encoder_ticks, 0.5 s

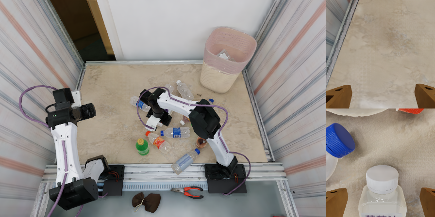R joints 51 128 104 -67 0 -102, 269 27 54, 0 -1 -100, 46 89 -1, 73. L joints 18 56 62 -63 1 -1, 230 377 237, 53 17 -83, 30 -95 0, 63. Camera -166 0 962, 49 0 -87, -1 -100 -1
2631,3501,3230,1290,2043,887,73,2254,2681,2756,1336,2055,2041,63

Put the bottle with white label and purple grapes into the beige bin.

2633,3522,3170,1378,2048,883,62,2254,2681,2756,1336,2055,2041,64
